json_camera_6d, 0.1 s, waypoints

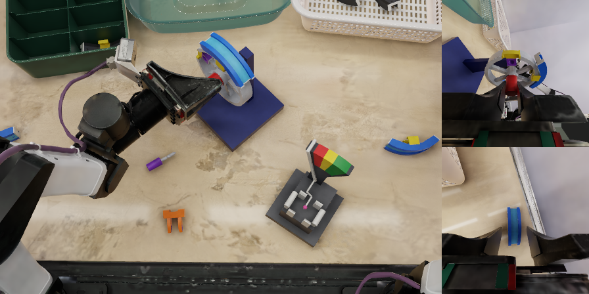R 507 -105 898, 35 -32 88, 93 26 -28, 62. L -16 -104 766, 75 -63 21, 9 -21 -97, 24. Camera 848, -1 -33 -94
{"right": {"position": [0.507, -0.105, 0.898], "rotation": [0.138, -0.913, -0.384, 0.927, 0.256, -0.276], "gripper": 0.062}, "left": {"position": [-0.016, -0.104, 0.766], "rotation": [-0.660, -0.744, 0.101, 0.091, -0.213, -0.973], "gripper": 0.024}}

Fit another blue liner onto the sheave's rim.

{"right": {"position": [0.510, -0.105, 0.900], "rotation": [0.132, -0.914, -0.383, 0.925, 0.253, -0.283], "gripper": 0.062}, "left": {"position": [-0.016, -0.104, 0.766], "rotation": [-0.660, -0.744, 0.101, 0.091, -0.212, -0.973], "gripper": 0.009}}
